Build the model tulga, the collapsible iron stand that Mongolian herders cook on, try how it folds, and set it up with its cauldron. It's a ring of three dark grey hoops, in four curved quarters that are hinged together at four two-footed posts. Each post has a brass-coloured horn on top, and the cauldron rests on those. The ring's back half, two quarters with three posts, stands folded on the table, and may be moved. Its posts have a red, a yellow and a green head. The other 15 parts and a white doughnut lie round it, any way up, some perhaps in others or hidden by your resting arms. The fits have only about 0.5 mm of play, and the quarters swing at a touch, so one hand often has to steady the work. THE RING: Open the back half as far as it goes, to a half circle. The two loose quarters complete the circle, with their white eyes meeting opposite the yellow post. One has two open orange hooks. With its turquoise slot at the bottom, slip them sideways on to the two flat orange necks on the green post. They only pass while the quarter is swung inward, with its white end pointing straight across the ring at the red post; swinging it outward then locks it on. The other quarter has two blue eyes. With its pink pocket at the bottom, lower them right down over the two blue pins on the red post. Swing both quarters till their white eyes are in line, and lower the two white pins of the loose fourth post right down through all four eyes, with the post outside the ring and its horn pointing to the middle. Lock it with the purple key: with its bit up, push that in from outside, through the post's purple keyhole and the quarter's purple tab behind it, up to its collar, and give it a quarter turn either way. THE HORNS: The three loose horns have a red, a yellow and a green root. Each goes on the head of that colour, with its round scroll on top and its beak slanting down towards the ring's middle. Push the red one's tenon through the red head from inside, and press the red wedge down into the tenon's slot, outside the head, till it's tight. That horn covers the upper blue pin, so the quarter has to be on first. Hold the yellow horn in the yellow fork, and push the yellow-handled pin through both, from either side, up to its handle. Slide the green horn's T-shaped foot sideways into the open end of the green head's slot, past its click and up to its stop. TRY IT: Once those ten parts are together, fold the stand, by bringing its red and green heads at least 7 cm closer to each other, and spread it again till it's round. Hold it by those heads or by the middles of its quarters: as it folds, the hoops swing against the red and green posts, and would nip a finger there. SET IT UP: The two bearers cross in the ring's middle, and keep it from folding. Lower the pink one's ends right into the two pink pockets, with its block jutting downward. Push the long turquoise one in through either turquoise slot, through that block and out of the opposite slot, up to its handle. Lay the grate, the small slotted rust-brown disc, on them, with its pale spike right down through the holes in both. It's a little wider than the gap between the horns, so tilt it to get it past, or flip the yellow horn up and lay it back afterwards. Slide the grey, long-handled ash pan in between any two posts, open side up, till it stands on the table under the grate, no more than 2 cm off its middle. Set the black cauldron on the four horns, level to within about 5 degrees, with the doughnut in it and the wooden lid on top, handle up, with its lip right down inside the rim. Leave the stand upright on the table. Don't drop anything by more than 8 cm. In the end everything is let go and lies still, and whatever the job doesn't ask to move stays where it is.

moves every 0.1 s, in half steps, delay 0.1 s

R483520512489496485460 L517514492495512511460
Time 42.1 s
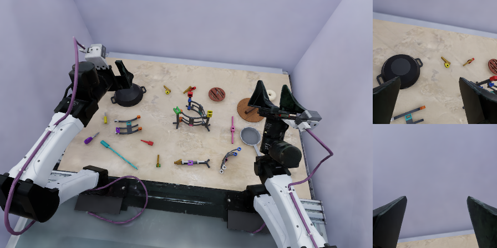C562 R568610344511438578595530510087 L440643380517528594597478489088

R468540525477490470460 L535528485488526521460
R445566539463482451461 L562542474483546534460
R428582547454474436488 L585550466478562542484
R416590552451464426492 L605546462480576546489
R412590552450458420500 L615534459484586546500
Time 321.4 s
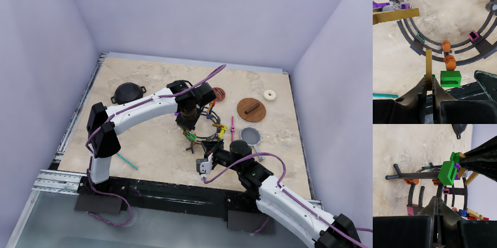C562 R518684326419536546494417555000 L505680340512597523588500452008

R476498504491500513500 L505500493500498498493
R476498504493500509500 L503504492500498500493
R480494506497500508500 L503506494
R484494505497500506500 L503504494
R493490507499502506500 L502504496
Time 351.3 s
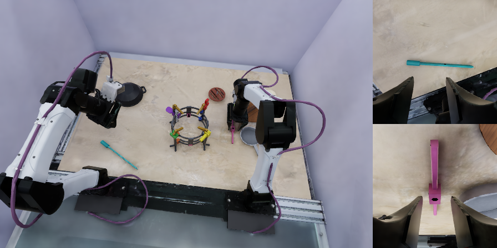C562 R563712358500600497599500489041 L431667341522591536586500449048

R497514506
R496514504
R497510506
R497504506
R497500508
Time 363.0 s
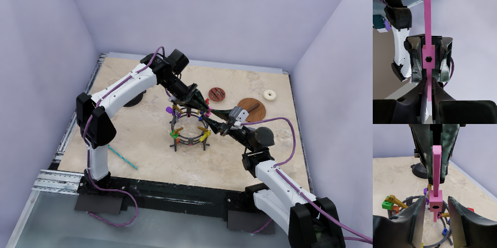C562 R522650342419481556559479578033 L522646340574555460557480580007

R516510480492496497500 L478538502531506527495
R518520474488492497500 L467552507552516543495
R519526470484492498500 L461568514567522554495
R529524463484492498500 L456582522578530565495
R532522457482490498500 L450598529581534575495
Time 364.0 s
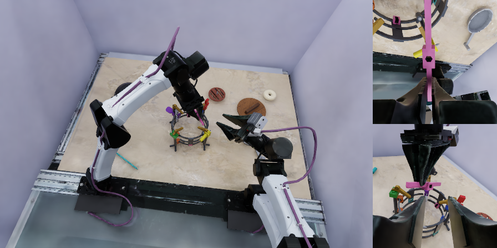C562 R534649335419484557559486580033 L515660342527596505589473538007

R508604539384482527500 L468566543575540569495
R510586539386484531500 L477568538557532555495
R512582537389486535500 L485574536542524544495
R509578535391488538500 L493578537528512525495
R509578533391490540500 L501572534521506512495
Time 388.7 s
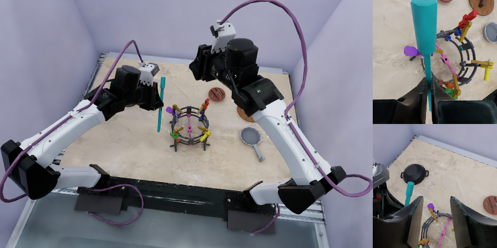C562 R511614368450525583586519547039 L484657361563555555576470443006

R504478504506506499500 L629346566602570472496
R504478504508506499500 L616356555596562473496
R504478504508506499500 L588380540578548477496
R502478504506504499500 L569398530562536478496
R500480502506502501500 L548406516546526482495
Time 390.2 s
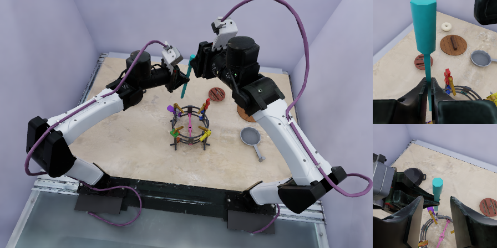C562 R511611369452522585588517545039 L506638374588517545545503411006

R500504498 L495506494
L496508496
L496508496
L496508496
L496506496
L496508496
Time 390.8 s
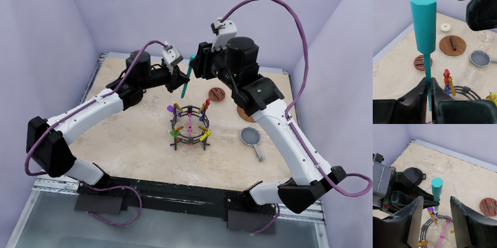C562 R511612369452523585588517545039 L506638374588516545545503411006

L496510498
L498512498
L498512500
L500510500
L498510500
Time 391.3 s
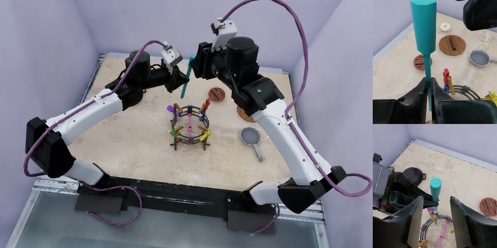C562 R511612369452523585588517545039 L506638373588517545545503411006

L500508500
L500506500
L500506500
L500504500
hold
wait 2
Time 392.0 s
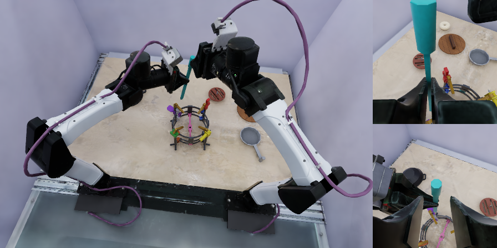C562 R511611368452522585588517545039 L506639373588518544545502411006

hold
R493512513
R488520521498500502500
R483524528
R484522528
R481524532
R481528532
R479528532
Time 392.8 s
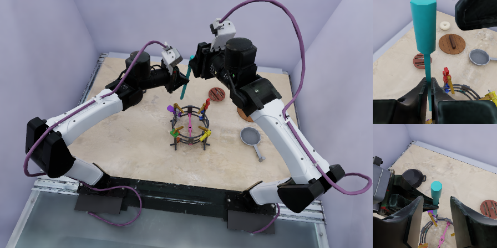C562 R510613370452521585587517545039 L506639373588518545545502411006

R479530530
R479528530
R481528528
R482526526
R486522521
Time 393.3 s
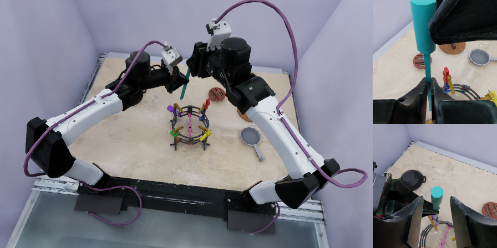C562 R508615373452521585587517545039 L506639373588518545545502411006

R488520519
R490518517
R490518517
R490518517
R491518515
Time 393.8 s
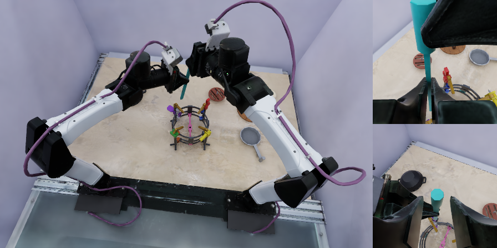C562 R507616374452521585587517546039 L506639373588518545545502411006

R495510509
hold
R500492498
R502492498
R502494498
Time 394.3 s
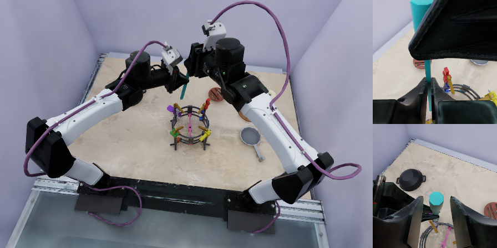C562 R506618376452523584587518545039 L506639373588518545545502411006

R502494498
R502494498
R502494498
R502494498
R502494498
R502494498
R502494498500500500472
R502494498500500500471
R502496498500500500479
R502496498500500500495
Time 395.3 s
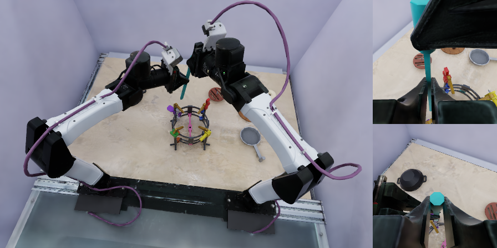C562 R506618376451523584587519545017 L506639373588518545545502411006

R502496498500500500495
R502496498500500500494
R502496498500500500504
R502494498
R502496498
R502496500
R500496500
R500496500
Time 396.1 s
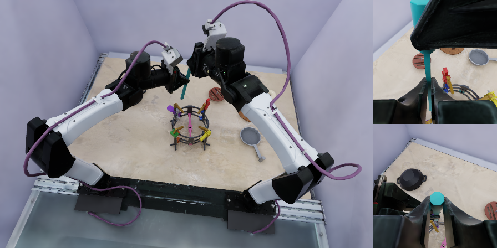C562 R506618375452524584587519545017 L506639373588518545545502411006

R500496500
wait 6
R500496500500500500490 L500502502500500500518
L500502502500500500518
L500502500500500500516
R500508502
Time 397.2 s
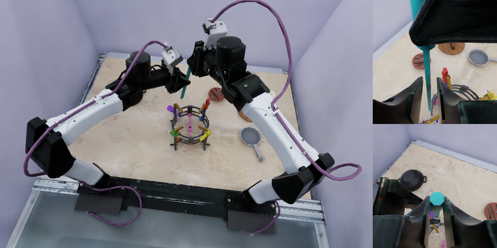C562 R506616375452522585587519545017 L506639373588518544545502411023

R500518500 L492500497
R502522498494500497490 L486496495
R512526501484504498490 L479494492498500502500
R524530504474506496490 L475486488
R549536513458516498490 L468480479
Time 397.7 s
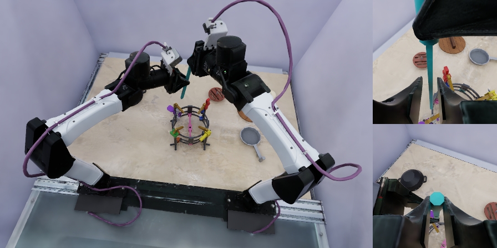C562 R507617375452524584587519545017 L505639373587518545545502411023

R569544526446522501490 L461478473
R599570533428534503490 L449482473494500505500
R613596530416540506490 L445488471492500505500
R624614517409546511490 L464522455486504517500
R631622502405550515490 L481556444479508528500
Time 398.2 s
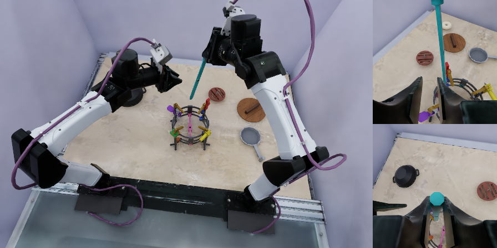C562 R524617383467546582593533518017 L496633369587518547547503412023

R637628485406556521490 L505602423470516545500
R638628475408560527490 L519632408465520559500
R633634461412562530490 L531644397468526569500
R626634456417564534490 L531644399471528575500
R616636447421566536490 L529636405477530576500
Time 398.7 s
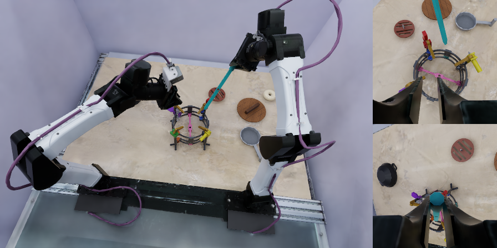C562 R552633383487576563584543466017 L501654352581551528533500406023

R609646442421566538490 L526626409483532576500
R600660430419568540490 L524610417488532569500
R593660425423568539490 L521598426492532563500
R583662420427570541490 L517574442495526549500
R577658417431570541490 L514554457496522539500
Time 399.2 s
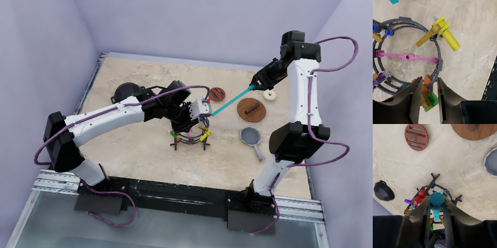C562 R575658373491594533551533421017 L509676336558581507511501401023

R569656417437570540490 L508524475498512522500
R565652426443570537490 L505504489499506512500
R551662439455558532490 L502494496
R538674450463548530490 L502490498
R513672465472530523490 L502492498
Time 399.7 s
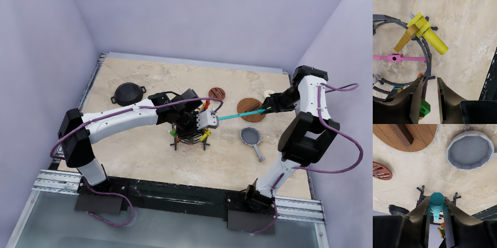C562 R589685360483598509511511401017 L510680333551586504506501400023

R496660476480516518490 L502494496
R466610477483508514490 L502494496
R441568469485504513490 L502494496
R445534467485502513490 L502498496
R453518470485502511490
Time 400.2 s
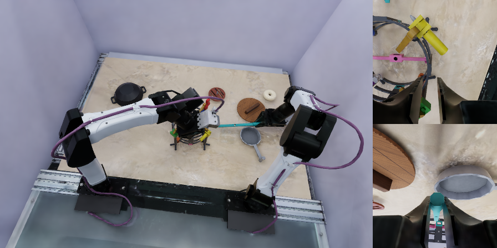C562 R587705359479598504505505400017 L511679333550586503505501400023

R471506473489502511490
R481506470487504509490
R481506468487504511490
R479506468487502511490
R481506468487502509490
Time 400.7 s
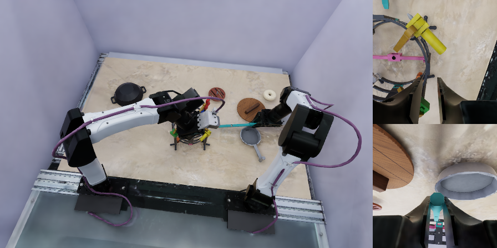C562 R586705359478598504505505400017 L510679332549587503505500400023

R483502471489502507490
R490500481490502505490
R495498488
R498496496
hold
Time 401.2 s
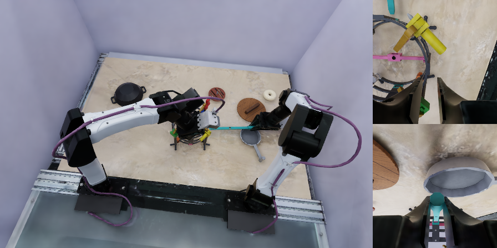C562 R583706355475597498504499400017 L510679332549587503505500400023

hold
R502498504
R502500504
R502500504
R502500504
R502498504
R502500504
R502500504
R502500504 L501502506500504498511
R502500504 L503504510500506498511
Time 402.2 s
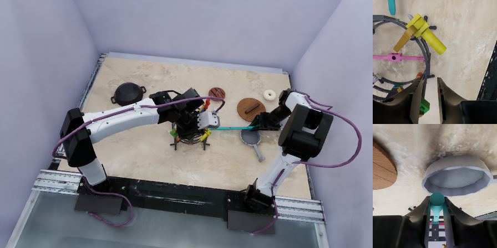C562 R583706355474597498504499400017 L510679332549587503505500400025

R502500504 L505520510500506498508
R502500504 L511534505
R502500504 L510542503
R502500504 L504540500
R502500504 L497546494494502503500
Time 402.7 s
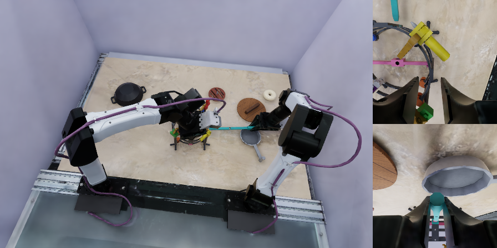C562 R583706355474597498504499400017 L513681334551586504503502400033

R502500504 L495544492494502505500
R502500504 L493546493494502505500
L493546493494502505500
L491546495494502505500
L491546495494502505500
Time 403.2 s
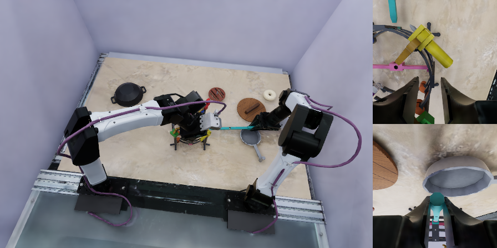C562 R583706355475597499504499400017 L514685334551586504503502400033

L491542493494502505500
L489536493494502505500
L489530493494502505500
L489528491494502503500
L487528491494502505500
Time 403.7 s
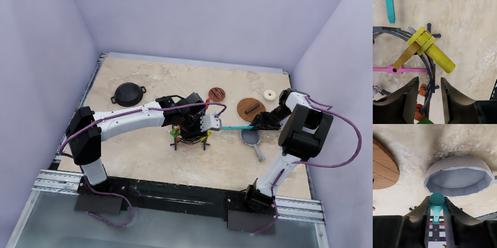C562 R584706355475597499504500400017 L514686335551586504503503400033

L487528491494502505500
L487522491494502505500
L493512495
L498506496
hold
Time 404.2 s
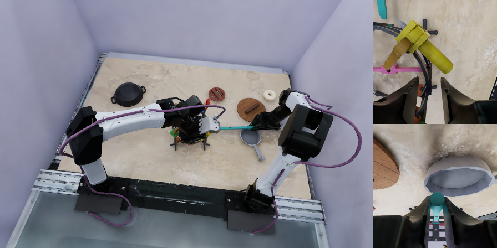C562 R584706355475597499504500400017 L513690333550587501502500400033

hold
hold
hold
L498500502500500500467
L498502500500500500467
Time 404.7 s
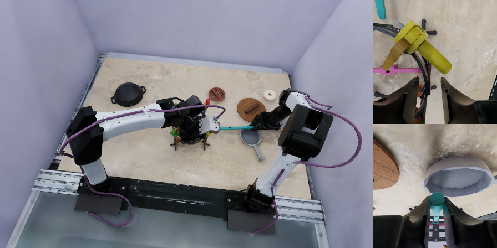C562 R584706355475597499504500400017 L513690333550587501502500400022

L498500500500500500479
L498500498500500500494
L498502498500500500493
L498500500500500500493
L498500500
L500500498
L498502500
L498502500
R498500496499504494490 L498502498
R495502494499508490490 L498500500
